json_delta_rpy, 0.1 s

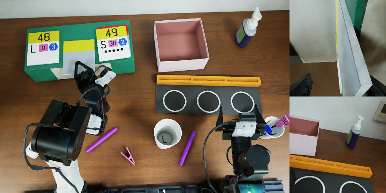R 245 -274 174, 99 -12 -10, -10 -96 25, 98. L 440 248 117, 88 47 -8, -9 -1 -100, 56. Camera 26 38 897, 35 -2 -93, -4 -100 1

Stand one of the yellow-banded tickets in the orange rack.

{"left": {"position": {"x": 0.7, "y": -0.3, "z": 0.5}, "rotation": {"roll": -0.1, "pitch": -0.1, "yaw": -0.2}, "grip": 0.49}}
